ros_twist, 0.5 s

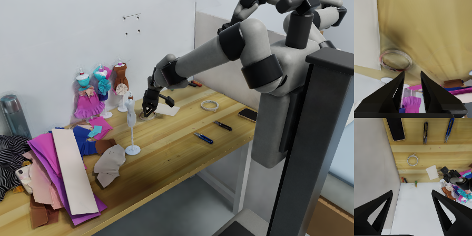R 369 -180 351, 30 -1 -95, 4 100 0, 89. L 571 136 43, 20 25 -95, -76 65 1, 37. Camera -409 805 772, 63 -55 -54, -66 -75 0

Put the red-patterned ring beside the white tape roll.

right_twist: {linear: {x: 0.000, y: 0.000, z: 0.000}, angular: {x: 0.00, y: 0.00, z: 0.00}}
right_gripper: {position: 0.089}
left_twist: {linear: {x: 0.004, y: -0.009, z: -0.032}, angular: {x: 0.13, y: -0.10, z: 0.00}}
left_gripper: {position: 0.037}
